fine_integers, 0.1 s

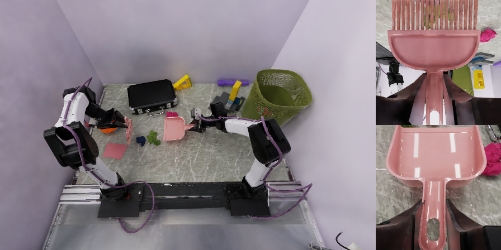R 327 -30 89, 7 92 -39, 99 -1 15, 26. L 294 297 175, 1 -47 -88, 100 -2 2, 22. Camera -122 7 858, 52 -3 -86, -2 -100 2
32701,-3048,8886,-14642,-16008,-11356,2620,29446,29694,17493,19643,19256,-4695,2211

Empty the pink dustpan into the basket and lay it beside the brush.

30559,-3406,6436,-15030,-15705,-10184,0,29445,29694,17492,19656,19266,-4697,0
